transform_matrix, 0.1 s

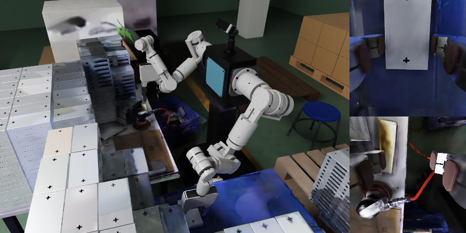R 359 -438 213, 1 0 -100, -100 2 -1, 101. L 409 482 29, 0 -28 -96, -99 12 -4, 102. Camera 779 1245 1228, -28 -78 -56, -94 34 0
right matrix: -0.020 -1.000 0.007 0.359 -1.000 0.020 0.004 -0.438 -0.004 -0.007 -1.000 0.213; gripper: 0.101
left matrix: -0.125 -0.992 0.004 0.409 -0.951 0.119 -0.285 0.482 0.282 -0.040 -0.959 0.029; gripper: 0.102

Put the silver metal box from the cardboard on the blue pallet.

right matrix: -0.020 -1.000 0.005 0.360 -1.000 0.020 0.003 -0.436 -0.003 -0.005 -1.000 0.212
left matrix: -0.125 -0.992 0.003 0.410 -0.944 0.118 -0.309 0.481 0.306 -0.042 -0.951 0.041; gripper: 0.101
